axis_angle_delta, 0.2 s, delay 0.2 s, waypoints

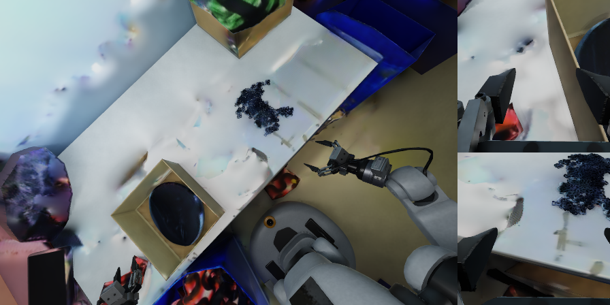R 299 -334 183, 79 22 -57, 26 -97 -2, 98. L 494 446 233, 74 -4 -67, -17 -98 -14, 60. Camera 385 -83 932, 19 -4 -98, -70 -70 -11

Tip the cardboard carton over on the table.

left position: -0.4 -1.4 -0.6; rotation: -0.54 -0.48 0.69 4.3; gripper: 6.0
